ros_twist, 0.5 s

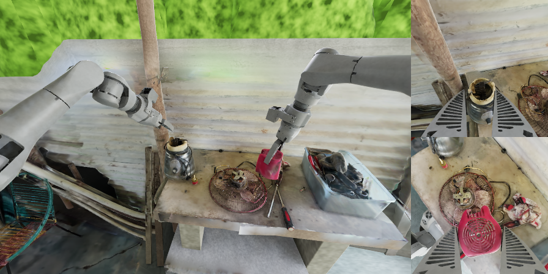R 479 -271 239, 15 15 -98, 71 -71 0, 95. L 600 214 319, 67 -24 -71, -34 -94 0, 61. Base. Camera -106 24 673, 87 0 -50, 0 -100 0

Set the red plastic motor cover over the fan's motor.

right_twist: {linear: {x: 0.001, y: 0.000, z: 0.000}, angular: {x: 0.00, y: 0.00, z: 0.00}}
right_gripper: {position: 0.089}
left_twist: {linear: {x: -0.003, y: 0.000, z: -0.006}, angular: {x: 0.01, y: 0.01, z: -0.01}}
left_gripper: {position: 0.062}
cmd_vel: {linear: {x: 0.000, y: 0.000}, angular: {z: 0.000}}
